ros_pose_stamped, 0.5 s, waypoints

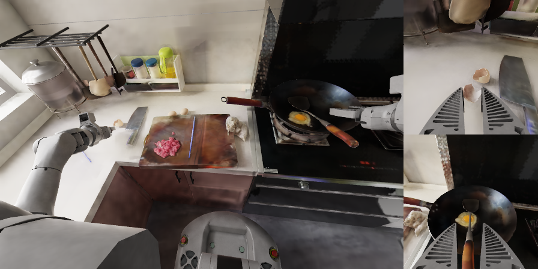R 509 -349 257, 78 13 -61, 17 -99 0, 53. L 550 657 51, 70 32 -64, 43 -90 1, 39. Base. Head 9 51. Camera 46 33 663, 63 15 -77, 13 -99 -9
right_pose: {position: {x: 0.5089, y: -0.3486, z: 0.2571}, orientation: {x: -0.895, y: -0.077, z: -0.438, w: 0.036}}
right_gripper: {position: 0.0534}
left_pose: {position: {x: 0.5499, y: 0.6574, z: 0.0509}, orientation: {x: -0.884, y: -0.201, z: -0.414, w: 0.087}}
left_gripper: {position: 0.0394}
base: {forward: 0.0000, left: 0.0000, turn_left: 0.000}
head: {pan: 0.152, tilt: 0.882}

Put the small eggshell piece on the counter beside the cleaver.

right_pose: {position: {x: 0.5090, y: -0.3488, z: 0.2572}, orientation: {x: -0.895, y: -0.076, z: -0.439, w: 0.036}}
right_gripper: {position: 0.0552}
left_pose: {position: {x: 0.5508, y: 0.6637, z: 0.0360}, orientation: {x: -0.883, y: -0.201, z: -0.414, w: 0.089}}
left_gripper: {position: 0.0358}
